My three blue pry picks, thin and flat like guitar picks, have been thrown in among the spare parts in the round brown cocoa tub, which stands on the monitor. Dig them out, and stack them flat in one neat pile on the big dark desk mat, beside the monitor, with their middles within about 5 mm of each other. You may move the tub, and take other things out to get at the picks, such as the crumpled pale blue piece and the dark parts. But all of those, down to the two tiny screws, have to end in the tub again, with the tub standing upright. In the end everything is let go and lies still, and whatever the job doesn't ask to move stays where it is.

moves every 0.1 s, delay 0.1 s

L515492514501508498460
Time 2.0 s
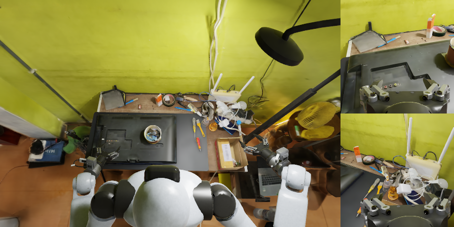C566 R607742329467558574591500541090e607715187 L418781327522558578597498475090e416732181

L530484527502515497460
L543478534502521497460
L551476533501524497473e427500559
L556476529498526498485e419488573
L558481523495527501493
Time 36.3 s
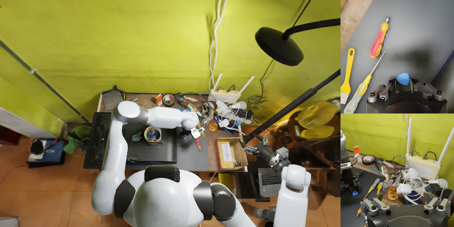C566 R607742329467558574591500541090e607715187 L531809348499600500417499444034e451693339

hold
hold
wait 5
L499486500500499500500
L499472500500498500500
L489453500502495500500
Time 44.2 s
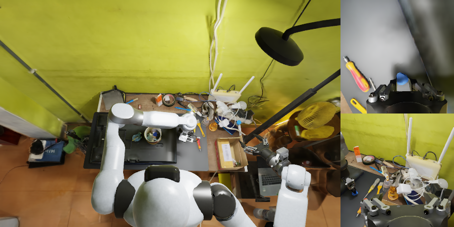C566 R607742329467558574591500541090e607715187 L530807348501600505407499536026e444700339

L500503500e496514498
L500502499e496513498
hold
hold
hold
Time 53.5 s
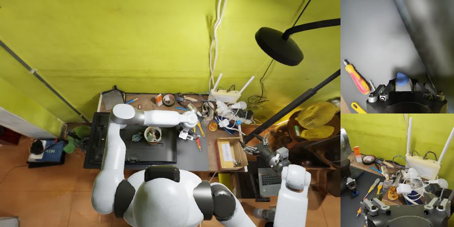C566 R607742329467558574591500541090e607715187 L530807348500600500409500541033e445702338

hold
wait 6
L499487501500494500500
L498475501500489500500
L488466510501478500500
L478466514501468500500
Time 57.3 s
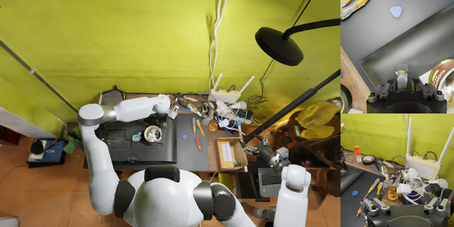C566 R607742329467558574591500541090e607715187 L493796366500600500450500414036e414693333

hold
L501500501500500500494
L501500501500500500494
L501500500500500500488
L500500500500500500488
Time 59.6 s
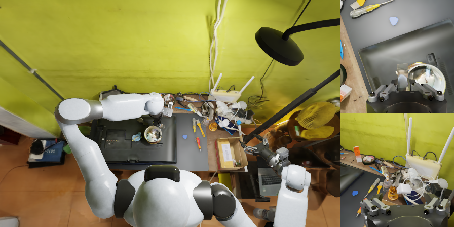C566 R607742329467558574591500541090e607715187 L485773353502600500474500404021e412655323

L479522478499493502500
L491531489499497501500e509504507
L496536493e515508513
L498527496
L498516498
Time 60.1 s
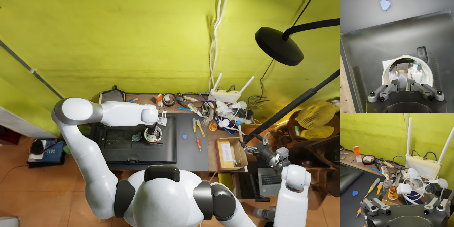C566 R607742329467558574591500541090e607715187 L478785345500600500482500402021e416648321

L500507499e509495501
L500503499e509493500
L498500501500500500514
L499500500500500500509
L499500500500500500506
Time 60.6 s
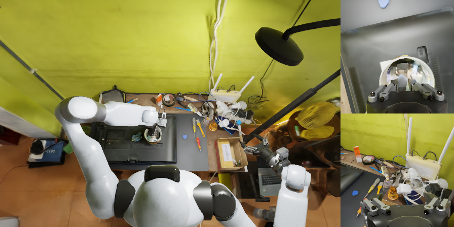C566 R607742329467558574591500541090e607715187 L478788345500600499482499402027e418648322

hold
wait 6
L500486499
L500471499
L495466501501491499533
L489469500501483499533e493473476
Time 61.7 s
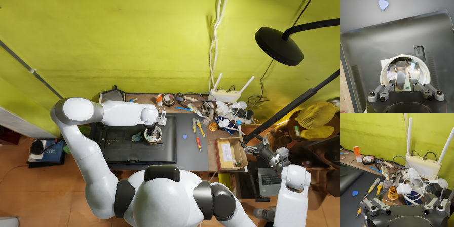C566 R607742329467558574591500541090e607715187 L477781345500600499484499401034e416644318

L474481498501474498523e488474472
L460489498501467499507
L451502493500462499500
L453509494501462498500e477493477
L458520493501463499500e483501487
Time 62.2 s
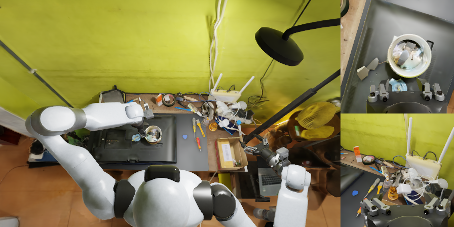C566 R607742329467558574591500541090e607715187 L462775343504600501539499408062e408636306

L464528494501463499500
L478527494500473499500
L489523494500482500500e515500512
L497512498500492500500e519494509
L495505497
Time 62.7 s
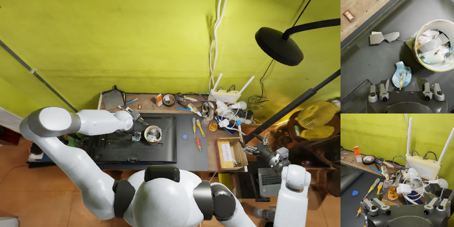C566 R607742329467558574591500541090e607715187 L451785341506600506578499437062e404637305

L499501500
hold
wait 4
L500512500500499500500
L499524500500498500500
L498526499e514511520
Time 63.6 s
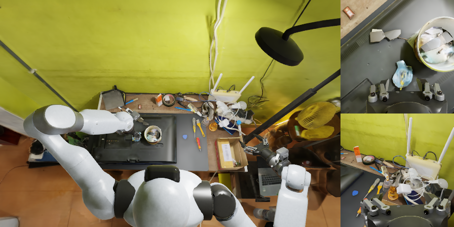C566 R607742329467558574591500541090e607715187 L450789341505600506579499438062e407638307

L499521499e516507517
L498513499
L498508499
L499503501
L499501501e506499502
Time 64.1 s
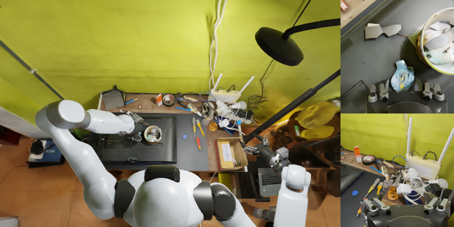C566 R607742329467558574591500541090e607715187 L450796341505600505579499439062e411642313

L499500501500500501494e505498501
L499500501500500501494
L499500502501500500488
L499500501500500500488
L499500499500499500488
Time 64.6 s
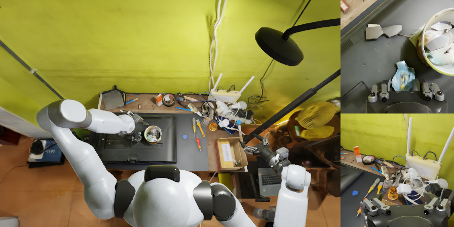C566 R607742329467558574591500541090e607715187 L450796341505600505579500439054e412641314

L500500499500500500488
L500500500500500500494
L500500500500500500494
L500500500500500500494
L500500500500500500504
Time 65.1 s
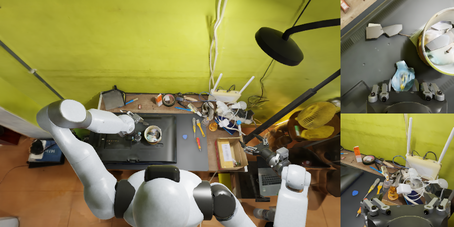C566 R607742329467558574591500541090e607715187 L450796341504600505579500439052e412640313

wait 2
L500485500
L500471500
L501455502
L501448501
L509456503501509499500e516465469
L516468503501518499500e526472481
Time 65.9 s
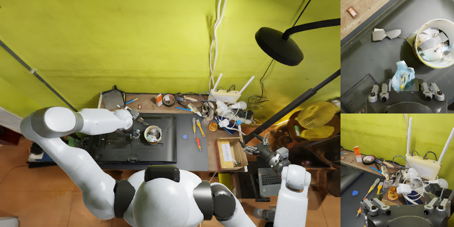C566 R607742329467558574591500541090e607715187 L450779340505600504578499437052e411630302

L527481502501528501500
L540489502501534501500
L547497502501535500500
L546503502500535499500e532502517
L537512501500531499500e528508521
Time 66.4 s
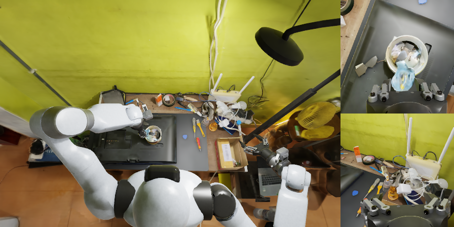C566 R607742329467558574591500541090e607715187 L467772341506600502534500406052e423625302

L528518502500527500500
L516528499499514500500
L507535501500504500500e497529529
L501528499e490526522
L502517498
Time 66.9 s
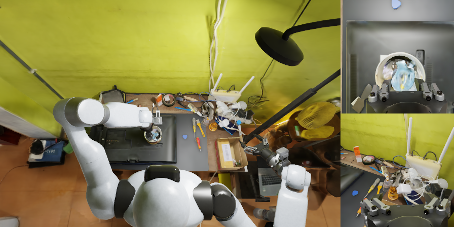C566 R607742329467558574591500541090e607715187 L476784341506600500504500400052e430632314

L502507502
L501502502
L501500502500500500514
L501500502500500500509
L501500502501500500506
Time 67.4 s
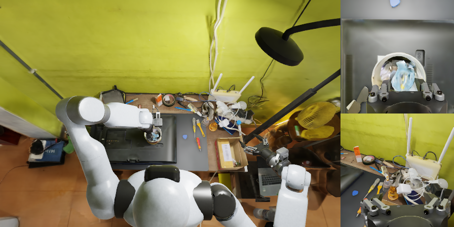C566 R607742329467558574591500541090e607715187 L476787341507600499504499400057e429636316

hold
hold
hold
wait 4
L500486500
L500472500
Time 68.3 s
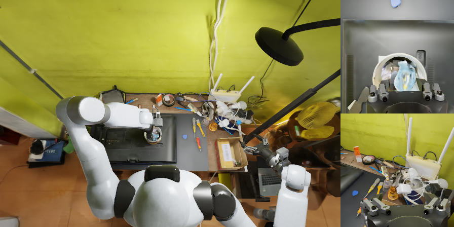C566 R607742329467558574591500541090e607715187 L476786341506600500504500400061e429635316

L497466508500504501494
L493468513500508502494
L481477534502516505488
L470485550503522508488
L464501559503523510488e495517516
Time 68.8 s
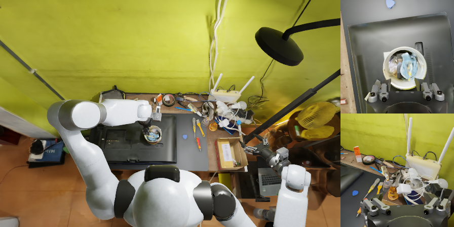C566 R607742329467558574591500541090e607715187 L471773348500600499485499401051e430629310

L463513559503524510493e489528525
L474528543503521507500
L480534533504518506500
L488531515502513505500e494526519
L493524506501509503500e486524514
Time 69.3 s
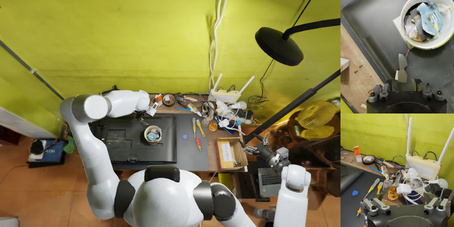C566 R607742329467558574591500541090e607715187 L456783371486599508448500414042e431638319

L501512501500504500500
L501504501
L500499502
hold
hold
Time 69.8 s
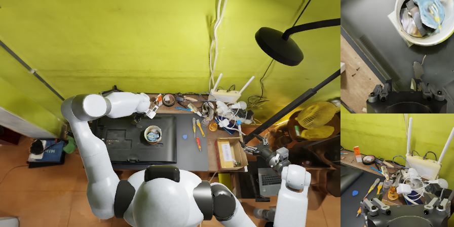C566 R607742329467558574591500541090e607715187 L456788372485598510443499418042e428644322

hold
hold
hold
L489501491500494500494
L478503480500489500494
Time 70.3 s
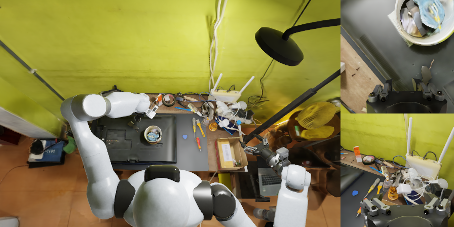C566 R607742329467558574591500541090e607715187 L455788371485598510445500417041e426644322

L471507471499486500495
L470510469499485500500e468506491
L481516480499490500500e479512499
L494522489499496500500
L499518495
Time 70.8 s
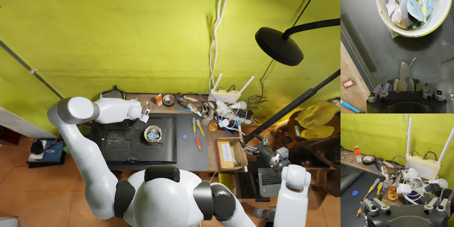C566 R607742329467558574591500541090e607715187 L444793361484598506463500407036e416646319

L499511497
L500504499
hold
L500501500500500500494
L500501500500500500494
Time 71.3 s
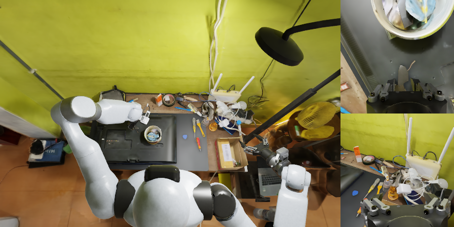C566 R607742329467558574591500541090e607715187 L444796360484598506464500407035e417648321

L500501500500500500488
L499500500500500500488
L499500500500500500488
L500500500500500500488
L500500500500500500488
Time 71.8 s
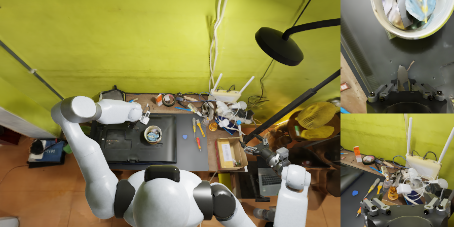C566 R607742329467558574591500541090e607715187 L444797360483598506464500407022e417649321

L500500500500500500494
L500500500500500500494
L500500500500500500494
L500500500500500500504
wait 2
L500485500
L500471500
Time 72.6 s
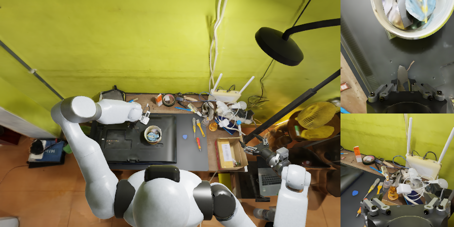C566 R607742329467558574591500541090e607715187 L443796360483598506464499407022e416647320

L505454499499511497500
L509446495497523493500
L520449489495530492500
L531458482494534492500
L543472476493536493500e489496489
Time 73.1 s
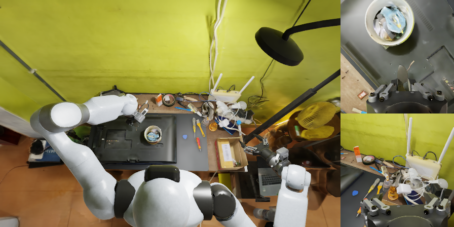C566 R607742329467558574591500541090e607715187 L450774357495600503434499425022e412635309

L547481474492536494500e493505501
L551495472490535494500
L548503474490534496500
L536515481491529498500
L526523488493524499500e515527530
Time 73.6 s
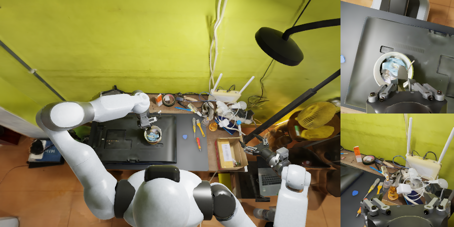C566 R607742329467558574591500541090e607715187 L473769345502599488402499479022e415637311

L514531494496513499500e504532526
L506535497498504499500
L501526499
L500516499
L500506500
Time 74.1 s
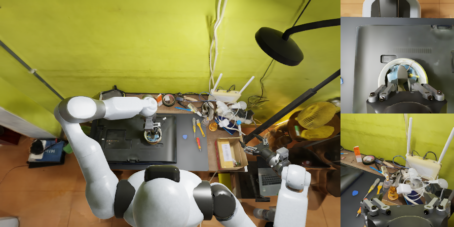C566 R607742329467558574591500541090e607715187 L478783342501598482400500496022e418648322

L500503500e496505501
L500501500501500500514e496504501
L500500500500499500509
L500499499500500500506
hold
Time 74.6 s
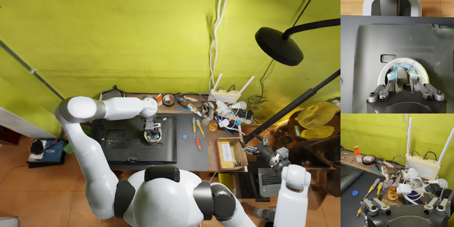C566 R607742329467558574591500541090e607715187 L478784342501598483400500495031e418650322

hold
hold
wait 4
L500489500
L500477500
L493470503
